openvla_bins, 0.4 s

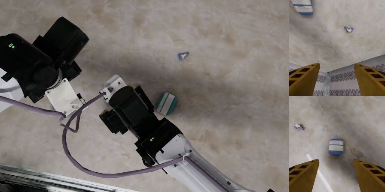R -65 20 727, -41 -30 86, 77 -62 16, 69. L -217 -46 651, -22 -4 97, -79 59 -16, 68. Camera 769, 0 -23 -97

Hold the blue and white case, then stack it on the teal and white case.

127 127 128 127 128 128 188 128 128 128 128 128 128 191
